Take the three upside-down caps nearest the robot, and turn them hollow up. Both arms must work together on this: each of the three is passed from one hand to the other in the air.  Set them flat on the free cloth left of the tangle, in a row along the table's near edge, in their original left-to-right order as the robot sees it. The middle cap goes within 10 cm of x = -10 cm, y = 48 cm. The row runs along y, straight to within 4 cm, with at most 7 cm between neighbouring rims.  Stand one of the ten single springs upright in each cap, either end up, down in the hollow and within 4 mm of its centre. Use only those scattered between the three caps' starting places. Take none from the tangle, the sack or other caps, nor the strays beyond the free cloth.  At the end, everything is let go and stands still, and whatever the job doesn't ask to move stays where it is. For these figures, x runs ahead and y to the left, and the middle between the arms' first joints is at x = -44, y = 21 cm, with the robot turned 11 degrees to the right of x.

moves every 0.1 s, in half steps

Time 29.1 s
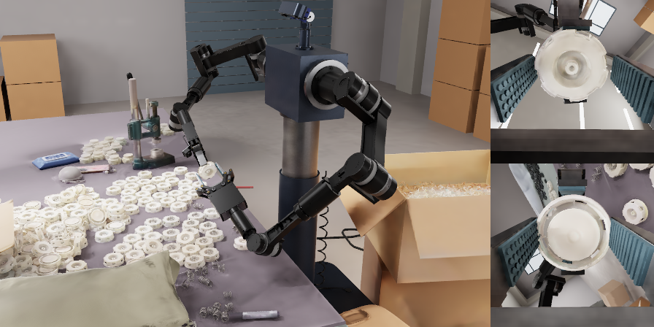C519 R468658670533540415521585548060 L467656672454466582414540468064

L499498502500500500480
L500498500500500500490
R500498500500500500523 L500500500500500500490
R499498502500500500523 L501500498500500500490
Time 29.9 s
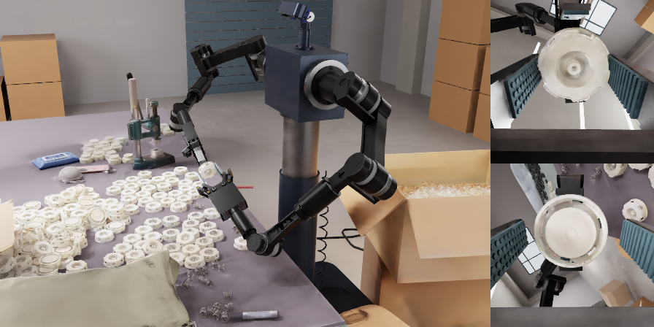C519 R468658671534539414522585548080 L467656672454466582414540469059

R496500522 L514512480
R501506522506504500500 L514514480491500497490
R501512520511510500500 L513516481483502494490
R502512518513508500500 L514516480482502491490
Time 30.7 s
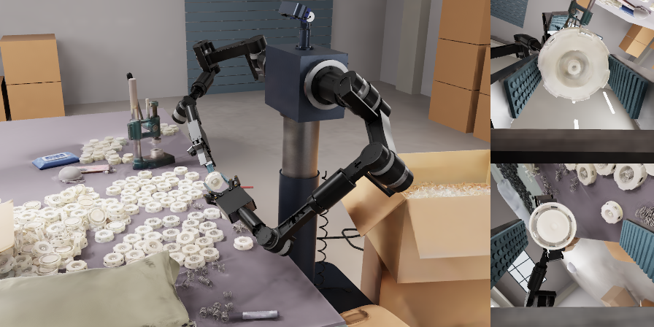C519 R470663679526551418530576557080 L473663664453488588417540461059

R508516514513508500500 L516518480481502493490
R506516513512508502500 L516516480482502491490
R506516513511508500500 L516516480482502491490
R506518513513508500500 L516518480481502493490
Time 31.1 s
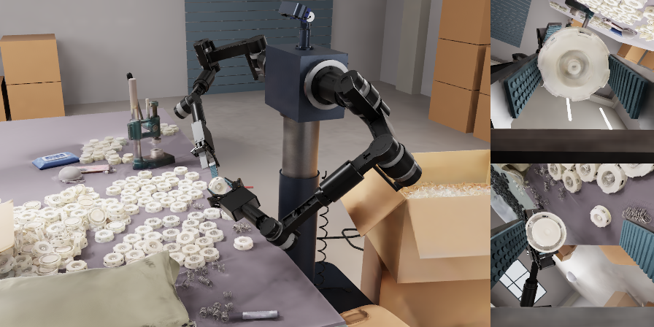C519 R471667682520559422535570562080 L477667660455503589419539457059

R506518513513508500500 L515518482481500493490
R507516511511508500500 L515518482481500493490
R507516511511508500500 L515518482481502493490
R507518511513508500500 L515518482481502493490
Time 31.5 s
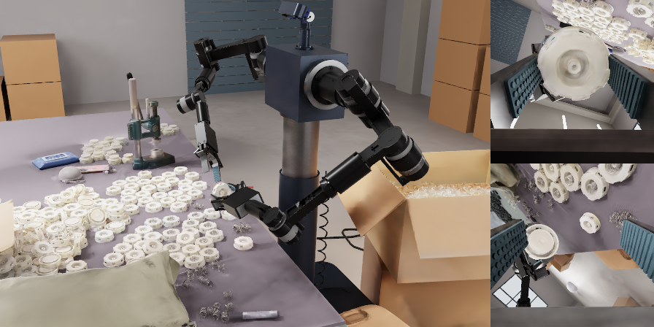C519 R472671685515566426541564565080 L480671657456518588420538453059

R507518511513508500500 L515518482481502493490
R509516510513508500500 L515518482482502491490
R507516509511508500500 L513518481481500493490
R507518509510506502500 L513518481481500493490
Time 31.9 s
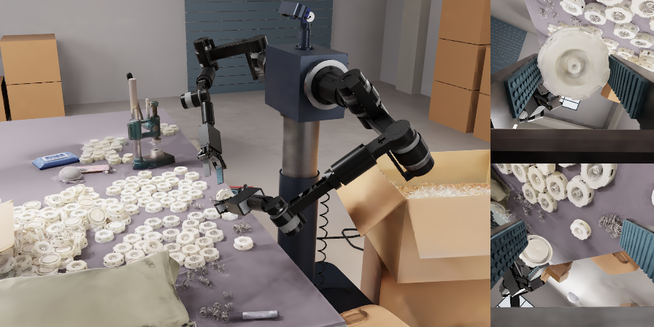C519 R473675687511572432546557568080 L483675653459533585422535448059

R507518511513508500500 L515518482482502491490
R509516510513508500500 L515518482481502493490
R509518510513508500500 L515518482481502493490
R507518509511508498500 L515518482481502493490
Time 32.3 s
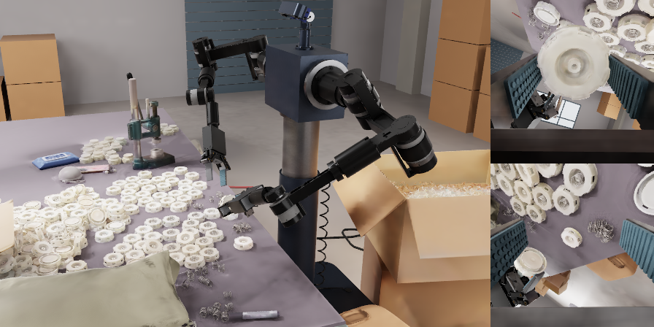C519 R475678689507578438551551569080 L486678650462545581423533445059

R507518509511508500500 L515518482481502493490
R509518510513508500500 L514518484481502493490
R508518507513508499500 L514518484481502493490
R510518508511508498500 L515518482483502494490
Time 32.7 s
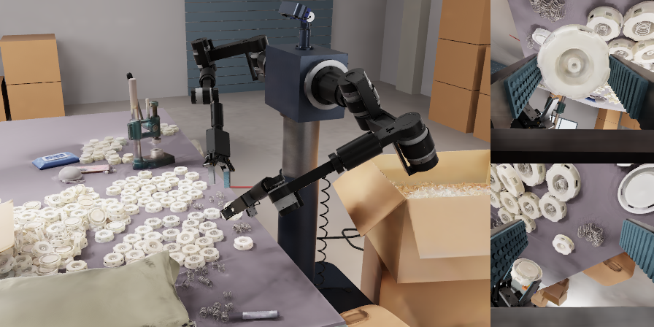C519 R478682691505584445557543570080 L490683646466559573424529441059

R509518510511508500500 L515518482481502493490
R507518509513508500500 L514518484481502493490
R508518507513506499500 L514518484481502493490
R510518508511508498500 L515518482481500493490
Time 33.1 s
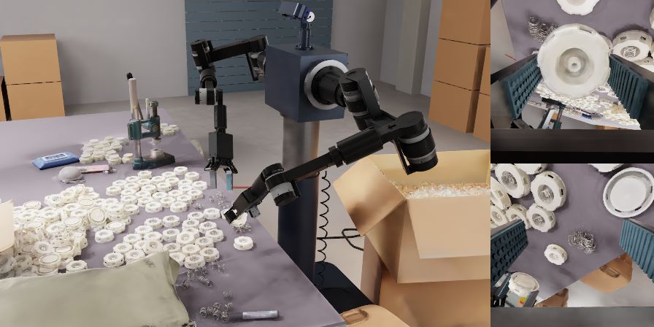C519 R479687693502588453562536570080 L493687643471571564425525438059

R510518508511510498500 L514518484481502493490
R510518508513508499500 L514520484481502493490
R508520507513508500500 L514520484481502493490
R508520507511508500500 L514520484481502493490
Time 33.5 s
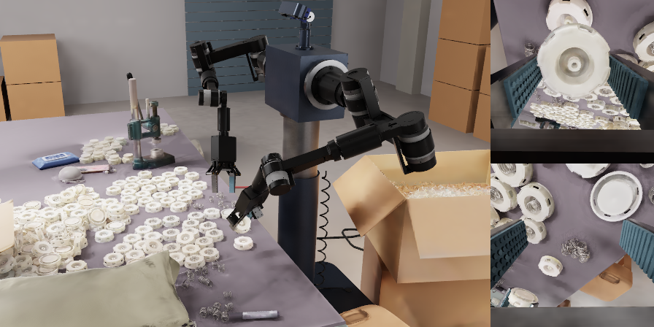C519 R481690695500592461567529569080 L496691639475580555427521436059

R510518508511508498500 L513518483481502493490
R510518508511508498500 L514518484482502491490
R508520507513508499500 L514520484481504493490
R508520507513508499500 L514520486483504494490
